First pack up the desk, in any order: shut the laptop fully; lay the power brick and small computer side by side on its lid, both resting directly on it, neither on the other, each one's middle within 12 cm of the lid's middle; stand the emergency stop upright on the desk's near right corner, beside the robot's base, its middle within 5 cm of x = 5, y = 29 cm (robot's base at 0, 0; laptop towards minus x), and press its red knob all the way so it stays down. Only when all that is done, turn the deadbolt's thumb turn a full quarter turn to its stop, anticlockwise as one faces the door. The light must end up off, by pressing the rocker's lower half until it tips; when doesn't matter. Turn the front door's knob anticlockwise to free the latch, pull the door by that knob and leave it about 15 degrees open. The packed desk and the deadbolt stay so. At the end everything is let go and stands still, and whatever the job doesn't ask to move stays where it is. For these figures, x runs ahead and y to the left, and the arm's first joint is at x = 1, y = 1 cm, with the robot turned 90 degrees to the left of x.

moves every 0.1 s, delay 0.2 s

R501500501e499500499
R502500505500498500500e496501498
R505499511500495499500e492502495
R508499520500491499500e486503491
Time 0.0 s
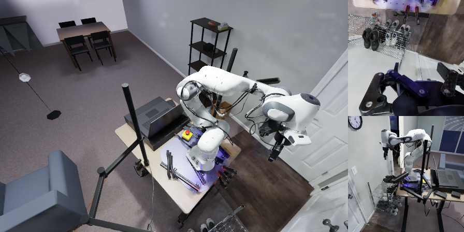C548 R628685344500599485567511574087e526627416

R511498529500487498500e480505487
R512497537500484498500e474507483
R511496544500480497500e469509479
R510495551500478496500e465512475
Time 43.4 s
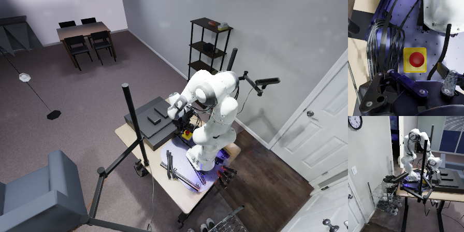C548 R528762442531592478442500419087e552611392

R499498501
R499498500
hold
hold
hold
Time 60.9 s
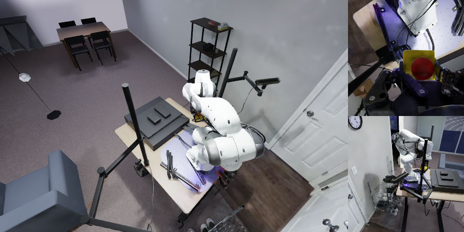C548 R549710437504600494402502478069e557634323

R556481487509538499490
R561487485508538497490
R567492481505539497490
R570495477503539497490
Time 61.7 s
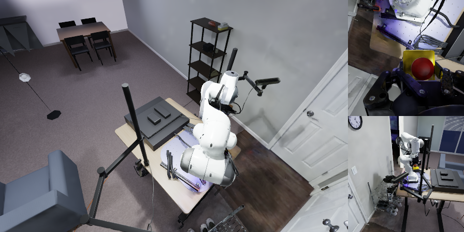C548 R580703430501600507413498549069e534650316

R567548478487523508490
R559563485484517511490
R552573491482511513490
R548579494481507515490
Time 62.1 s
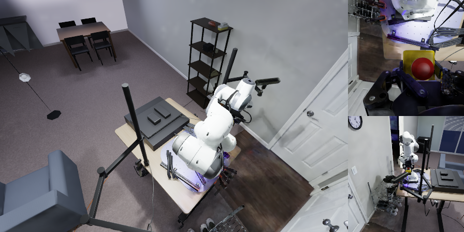C548 R599712421497600503430495571069e527642327

R547581494481505515490
R548581493481503515490
R547576493483502513490
R544573495485501511490
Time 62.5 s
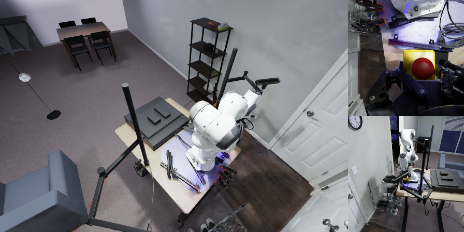C548 R608736421483598493437495578069e544620349

R535567498488500508490
R527561501492499506490
R519554503495499504490
R515548503497499503490
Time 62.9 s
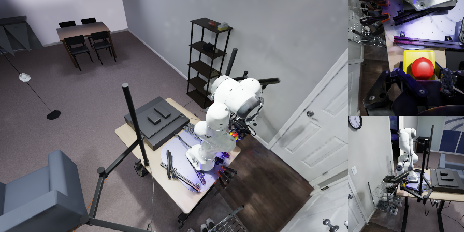C548 R617757420473595481440499580069e568611377

R512542502498499502490
R511538501
R509530500
R508523500
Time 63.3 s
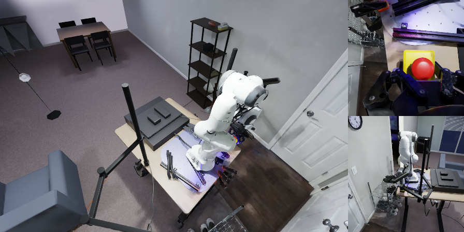C548 R619771420472594479440500580069e581613394

R506518501
R505515502
R505511502
R505508501
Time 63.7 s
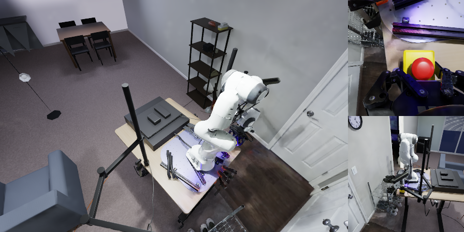C548 R620777420472593478440501580069e585616401

R505506501
R504505501
R504505501
R504505501
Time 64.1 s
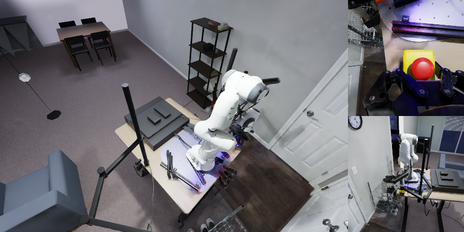C548 R620778420472593478440501580069e586617402

R504505500
R503504499
R502503498
R501502498
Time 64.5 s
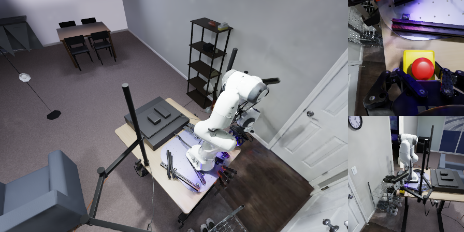C548 R621779421472593478439500579069e587617403

R500501497
R500501497
R499501497
R499501498
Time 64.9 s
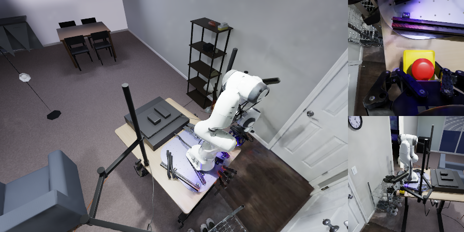C548 R621779421471593478439500579069e588618404

R498501498
R498501498
R498501498
R498501498
R498501498
R498498498500500501518
R498495498500500501518
R499482499503500497518
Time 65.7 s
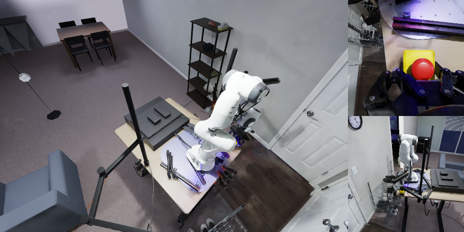C548 R622779421471593478439500579069e588618404

R501468500506500493515
R502450502509499488500
R502433503512500484500
R498430504513501483460
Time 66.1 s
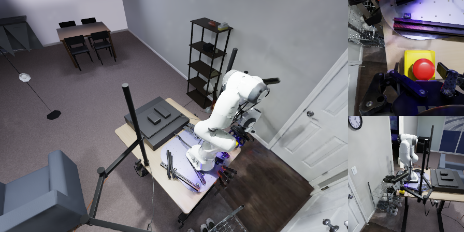C548 R622778420472594478438500579087e586617401

R494433504514502485460
R490451501510502489460
R490469500506502493460
R492490499503502495460
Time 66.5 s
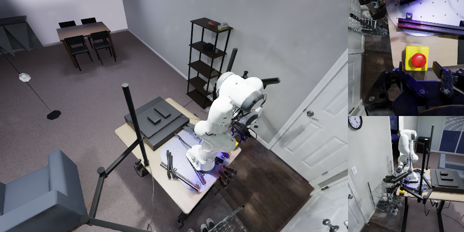C548 R625762422484598488437500578062e573611383

R495505499501502496460
R498513500500502496466
R501517500500502496482
R502517501500502497492
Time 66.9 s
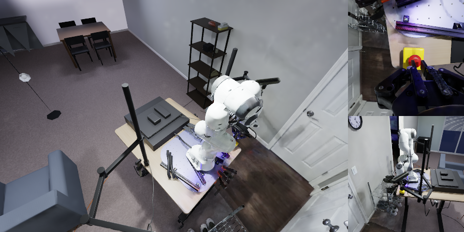C548 R622759421486599492438498578012e567610375

R502515501500502497500
R502512503
R501509504
R501507505
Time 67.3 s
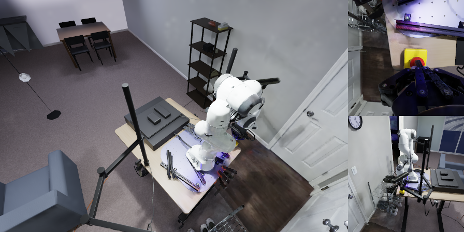C548 R622764420487599492438499579000e570610379

R500506506
R500507506
R499509505
R499509505
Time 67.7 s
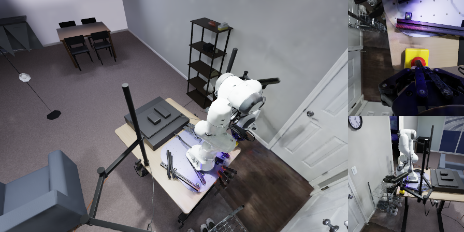C548 R623765420488599491438499579000e572611381

R499509505
R498509505
R498508505
R498508505
R498508505
R498509505
R498509505
R498508505
R498508505
R498509505
R498509505
R498508505
R498486504
R498463504
R498441504
R500421505
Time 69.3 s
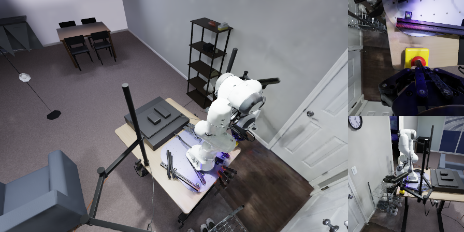C548 R623765420488599491438499579000e570611380

R515432491497506492500
R530452475491510488500
R543474457485515485500
R551488448481518485500
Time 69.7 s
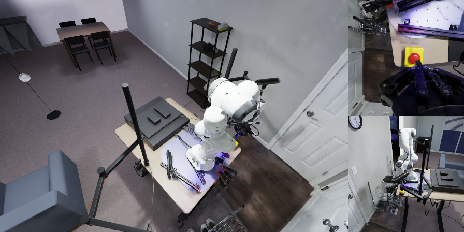C548 R625750420487599489439501580000e561611370

R556491443478519484500
R560492441477520483500
R562491439476520483500
R562490438477519482500
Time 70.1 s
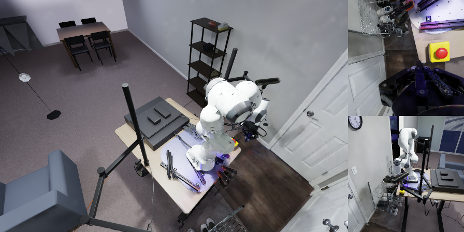C548 R638745404497596474455522586000e559611371

R562488436477519481500
R562486434477518480500
R561485432478517479500
R560484432478516478500
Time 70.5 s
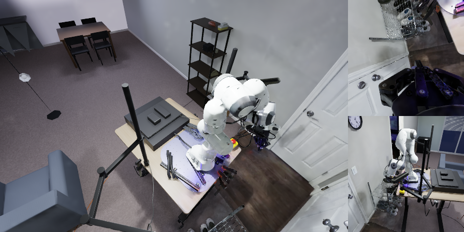C548 R655744383505588452476548585000e567610378

R559484430479515476500
R559483428480514475500
R558484426481512474500
R557484425482511474500
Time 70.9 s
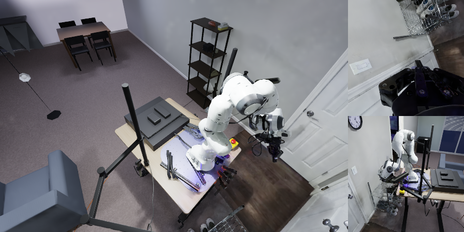C548 R670741361511573433500568574000e578612382

R556485424483509473500
R555486424483508472500
R554488424484506471500
R553490424486504470500
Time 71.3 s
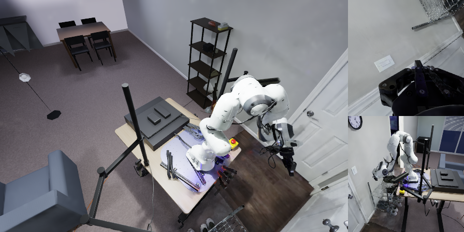C548 R684738336517556419524577559000e590615383

R551494424488502470500
R550497424490500469500
R546500429492498470500
R542501434494497472500e544533499
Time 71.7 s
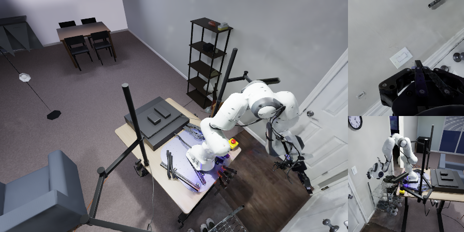C548 R695736311524537410548576544000e603622383

R537502445496496475500e537531499
R534501454497495477500
R528498474499495483500
R522496489500495489500
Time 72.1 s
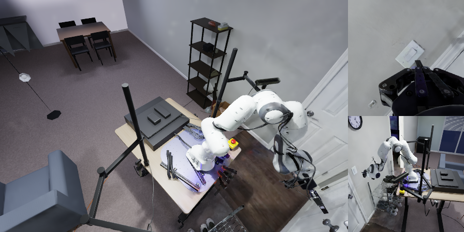C548 R703738289530523408565566538000e616631381

R518492501501495492500
R516489506502495494500
R513488507502496494500
R512489506502496494500
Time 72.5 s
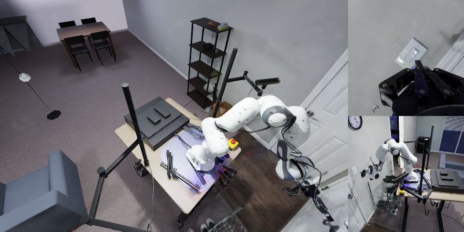C548 R706740282532519407569562537000e621636380

R509489505502497495500
R505491505501498497500
R501493504
R499496504
